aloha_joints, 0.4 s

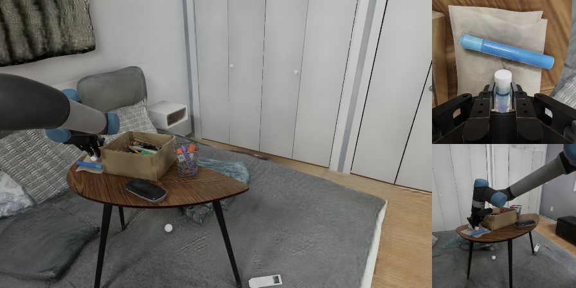R joints -171 -34 60 -137 -92 184, 854 267 45, 36 2 -93, -8 100 -1, 19. Camera -159 -383 566, 91 12 -40, 13 -99 -1
[-2.978, -0.592, 1.048, -2.394, -1.614, 3.216, 0.22]

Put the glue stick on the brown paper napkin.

[-2.974, -0.579, 1.052, -2.410, -1.616, 3.222, 0.38]
